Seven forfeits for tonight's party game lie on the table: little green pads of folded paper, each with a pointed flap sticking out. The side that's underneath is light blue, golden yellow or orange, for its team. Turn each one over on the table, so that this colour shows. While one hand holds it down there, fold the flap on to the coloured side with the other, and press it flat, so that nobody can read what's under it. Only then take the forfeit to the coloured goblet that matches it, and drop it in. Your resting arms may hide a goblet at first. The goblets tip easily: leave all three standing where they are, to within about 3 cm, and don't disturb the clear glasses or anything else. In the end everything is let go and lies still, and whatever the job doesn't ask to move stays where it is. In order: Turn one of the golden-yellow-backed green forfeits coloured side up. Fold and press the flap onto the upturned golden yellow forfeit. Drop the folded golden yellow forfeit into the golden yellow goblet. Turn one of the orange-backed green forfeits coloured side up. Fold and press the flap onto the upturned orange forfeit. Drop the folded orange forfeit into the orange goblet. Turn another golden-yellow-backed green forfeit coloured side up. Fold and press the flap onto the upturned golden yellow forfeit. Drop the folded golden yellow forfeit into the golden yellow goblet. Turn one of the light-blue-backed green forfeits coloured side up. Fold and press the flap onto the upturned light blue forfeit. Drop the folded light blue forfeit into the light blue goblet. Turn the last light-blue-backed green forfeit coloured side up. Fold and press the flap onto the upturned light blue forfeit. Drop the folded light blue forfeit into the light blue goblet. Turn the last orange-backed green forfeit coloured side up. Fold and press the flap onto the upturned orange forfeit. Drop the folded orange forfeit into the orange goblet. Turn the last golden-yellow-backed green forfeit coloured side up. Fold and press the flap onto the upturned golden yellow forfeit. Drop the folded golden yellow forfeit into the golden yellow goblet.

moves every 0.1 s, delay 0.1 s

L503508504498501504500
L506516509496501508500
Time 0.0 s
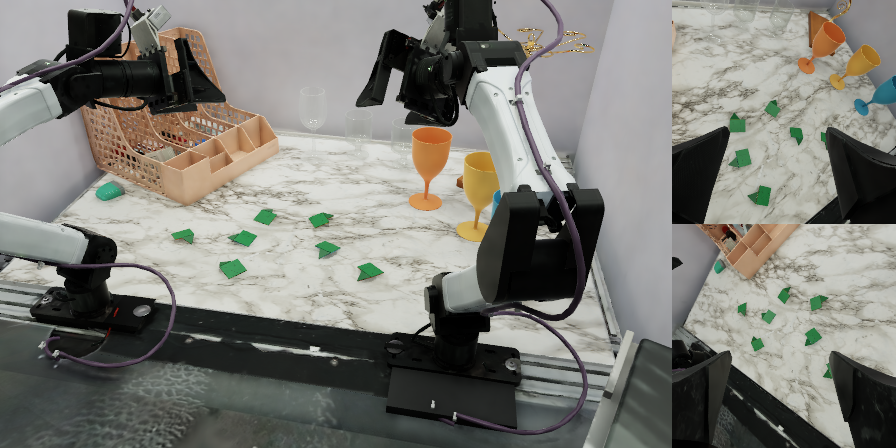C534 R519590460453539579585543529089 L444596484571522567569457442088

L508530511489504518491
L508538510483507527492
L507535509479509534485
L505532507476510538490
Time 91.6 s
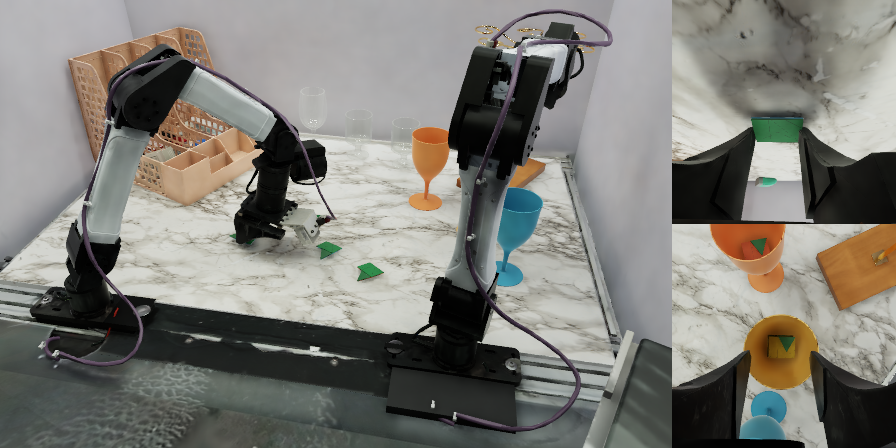C534 R573621494471565570592499539053 L455670484482598506468500405039

L543449493484495457500
L547446499484494445500
L543450505486494440500
L540458506487495439500
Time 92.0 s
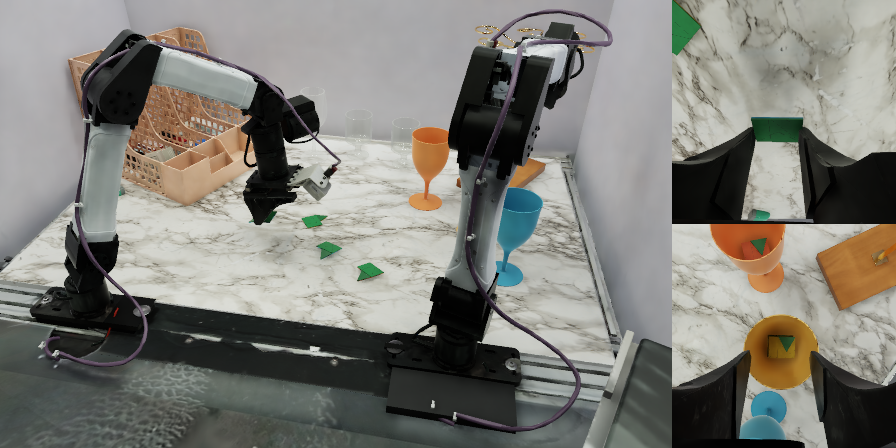C534 R573621494471565570592499539053 L466655485520598495476500403039

L538465504490498439500
L539464506492498437500
L537458508497498435500
L536448511501498432500
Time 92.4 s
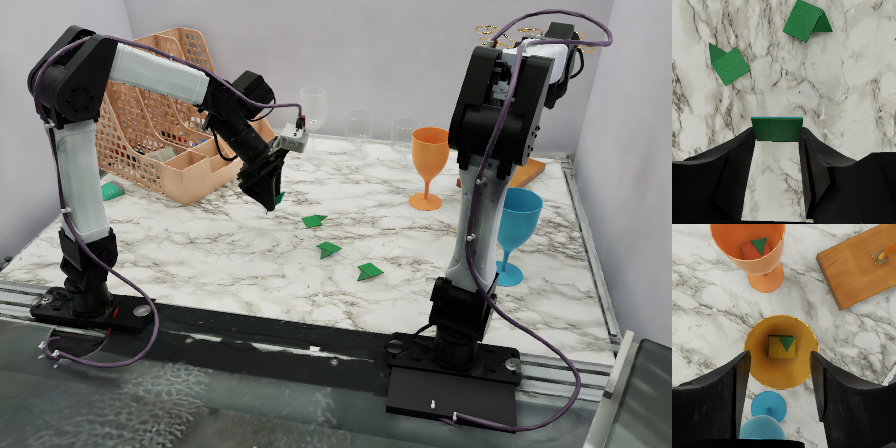C534 R573621494471565570592499539053 L471650487567574491487500401039

L531447506506499434500
L525447502509499435500
R500501499 L519471495506498443500
R500502498499501501500 L514494489503496450500
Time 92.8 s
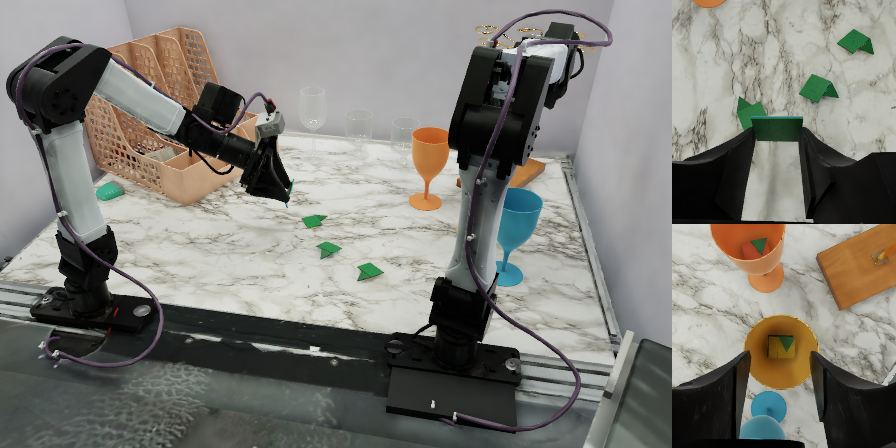C534 R573621494471565570592499539053 L478645489593537497495503400039

R494496496498503502500 L511523486498497464500
R488490494496505502500 L509548482494498478500
R472485491492510504500 L502547480495500484500
R458480488490515504500 L497536481498502488500
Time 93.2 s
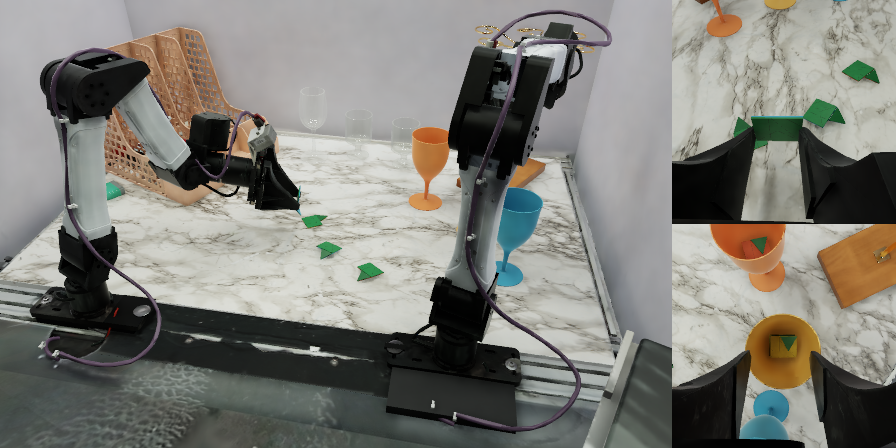C534 R572621494471567569593502537053 L481653489598518500500499400039

R439480486486520506482 L492513487502502490500
R430484484482524508482 L491491493506503491500
R424497486478525512470 L483494493504503495500
R424508488474526515482 L479498494502503497500
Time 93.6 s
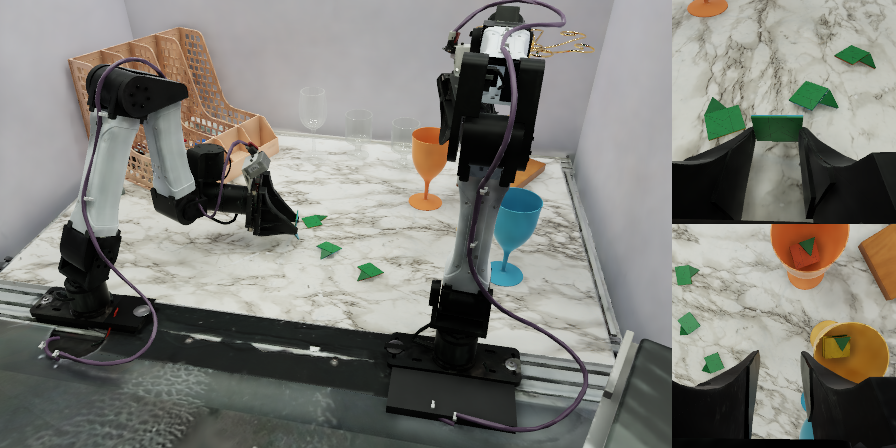C534 R554618492473573563595509530036 L480662485599512499499495400039

R425519491473524518477 L475501494501502498524
R425526495473523520489 L475502493501502499524
R426532499474520522485 L476504490498502501519
R425532501477518524494 L476506489495502504500
